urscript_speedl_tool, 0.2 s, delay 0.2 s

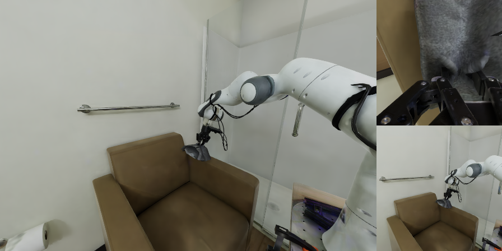R 101 377 891, -32 94 -11, -81 -33 -49, 35. Camera 386, 0 23 97, 100 -1 0

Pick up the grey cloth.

speedl(in_tool([0.040, 0.077, 0.047, 0.01, 0.05, -0.07]), a=5)
rq_move(254)
